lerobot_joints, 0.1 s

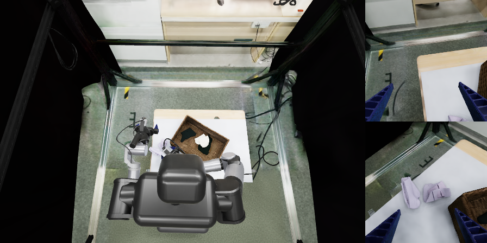R joints -43 -25 91 -107 13 58 -19, 255 104 156, 52 54 -66, 72 -69 -1, 84. L joints 3 8 1 -118 13 54 96, 439 227 235, 79 -10 -60, -13 -99 -1, 103. Camera 69 -34 1432, 31 2 -95, 2 -100 -1
{"right_j1.pos": -42.8, "right_j2.pos": -24.7, "right_j3.pos": 91.1, "right_j4.pos": -107.1, "right_j5.pos": 13.2, "right_j6.pos": 58.3, "right_j7.pos": -19.3, "right_grip.pos": 81, "left_j1.pos": 2.8, "left_j2.pos": 8.2, "left_j3.pos": 0.9, "left_j4.pos": -117.8, "left_j5.pos": 12.5, "left_j6.pos": 54.2, "left_j7.pos": 95.8, "left_grip.pos": 100}

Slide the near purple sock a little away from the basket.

{"right_j1.pos": -43.9, "right_j2.pos": -32.2, "right_j3.pos": 87.2, "right_j4.pos": -116.8, "right_j5.pos": 5.4, "right_j6.pos": 66.0, "right_j7.pos": -17.8, "right_grip.pos": 82, "left_j1.pos": 2.8, "left_j2.pos": 8.2, "left_j3.pos": 0.9, "left_j4.pos": -117.8, "left_j5.pos": 12.5, "left_j6.pos": 54.2, "left_j7.pos": 95.8, "left_grip.pos": 100}
